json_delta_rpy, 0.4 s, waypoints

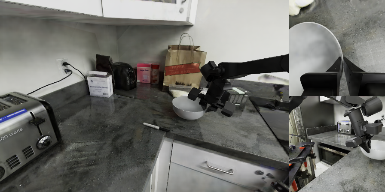R 534 -157 74, 36 -24 -90, -84 -51 -20, 2. Camera 153 331 407, 83 -36 -43, -40 -92 1

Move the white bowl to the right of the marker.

{"arm": {"position": {"x": -1.1, "y": 0.6, "z": -9.8}, "rotation": {"roll": 0.0, "pitch": -0.1, "yaw": -0.2}, "grip": 0.00}}
